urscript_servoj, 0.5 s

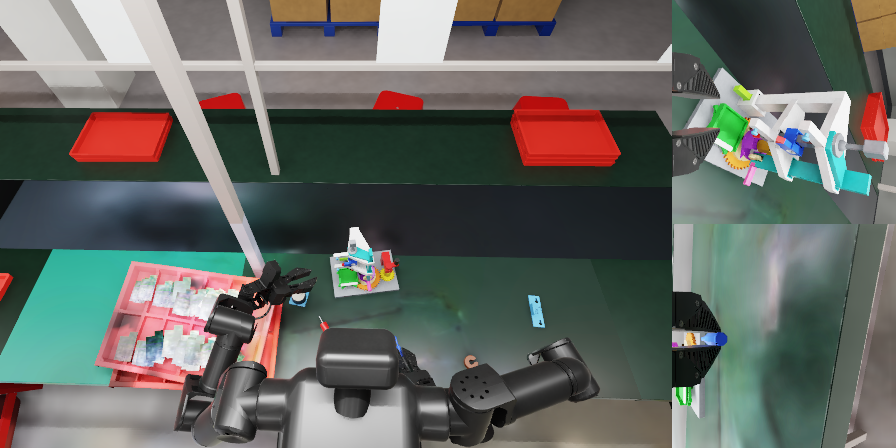R joints -66 -72 153 -147 133 22 78, 204 -164 68, 75 18 -64, -22 97 2, 12. L joints 6 32 7 -141 13 61 -46, 422 138 172, 54 -65 -54, -77 -64 0, 28. Camera -89 12 1319, 53 3 -85, 3 -100 -2
servoj([-1.1586, -1.2610, 2.6764, -2.5740, 2.3165, 0.3785, 1.3561]) # right
rq_move(227) # right
servoj([0.1123, 0.5568, 0.1185, -2.4623, 0.2292, 1.0710, -0.8013]) # left
rq_move(188) # left

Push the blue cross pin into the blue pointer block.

servoj([-1.2838, -1.2887, 2.6196, -2.6175, 2.1075, 0.4431, 1.1724]) # right
rq_move(255) # right
rq_move(187) # left
